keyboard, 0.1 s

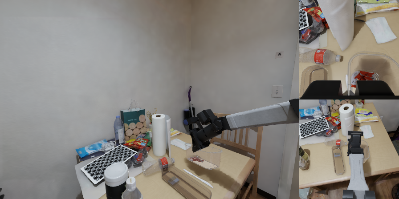R 227 379 597, -39 68 62, 89 8 46, 1. Camera 525, -1 14 99, 100 4 0

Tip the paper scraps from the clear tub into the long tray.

> a10 r3 s9 k2 e2 x1
